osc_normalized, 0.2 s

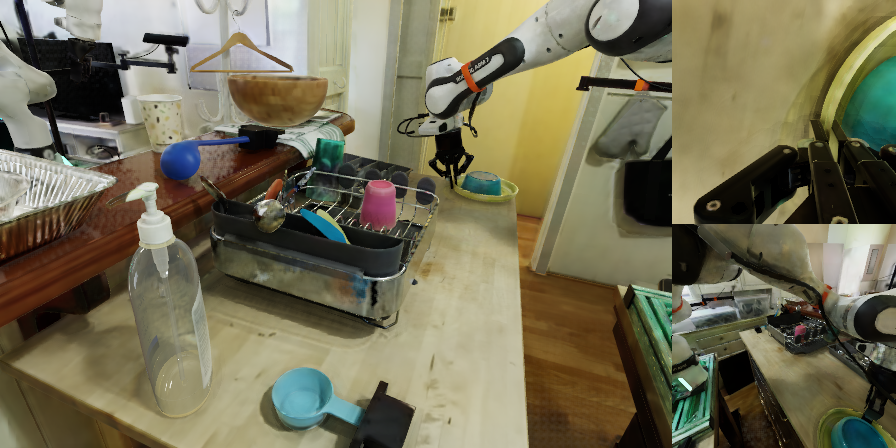R 504 -508 21, -25 -8 -97, -92 -29 26, 5. Camera 388 611 396, 36 -82 -44, -91 -42 4

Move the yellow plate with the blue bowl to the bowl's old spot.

[-0.003, 0.011, 0.088, -0.001, 0.001, -0.015, 0.99]
